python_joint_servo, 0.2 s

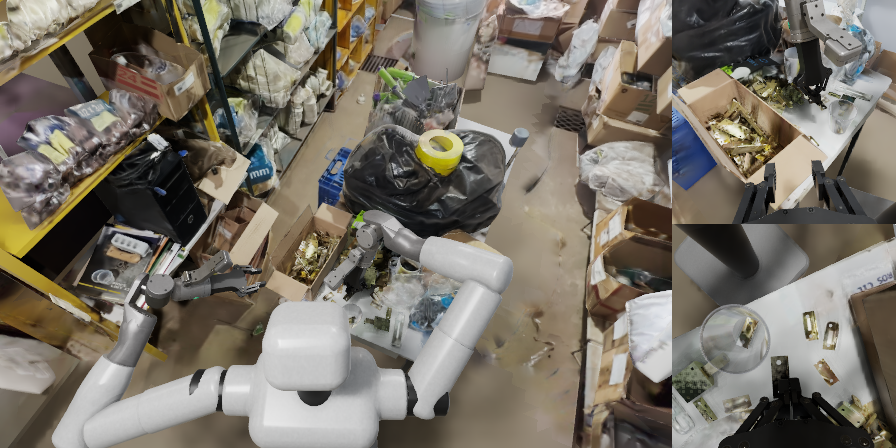R joints 123 31 -131 -98 46 -4 67, 333 -80 98, -27 21 -94, 67 74 -3, 1. L joints 57 69 -71 -132 -71 34 -52, 303 176 245, 36 -84 -40, -92 -39 0, 35. Camera -138 -31 1199, 55 0 -84, 2 -100 2
right.servo_j([2.138, 0.533, -2.278, -1.703, 0.807, -0.067, 1.166])
right.gripper.move(0.001)
left.servo_j([0.994, 1.213, -1.246, -2.304, -1.239, 0.586, -0.913])
left.gripper.move(0.035)

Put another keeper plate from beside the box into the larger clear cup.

right.servo_j([2.180, 0.542, -2.279, -1.757, 0.806, -0.018, 1.157])
right.gripper.move(0.000)
left.gripper.move(0.036)
